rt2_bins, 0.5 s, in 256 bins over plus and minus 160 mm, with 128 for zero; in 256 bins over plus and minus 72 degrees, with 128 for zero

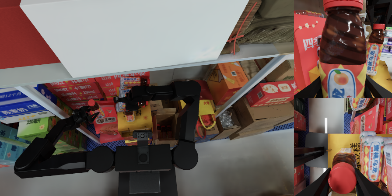R 287 87 810, -7 40 -92, 100 9 -4, 37. L 318 302 735, 47 -88 10, -88 -47 1, 55. Camera -108 -29 1699, 46 0 -89, -4 -100 -2

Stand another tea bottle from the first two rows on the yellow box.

0 127 137 128 116 126 128 255 128 128 128 128 128 128 218
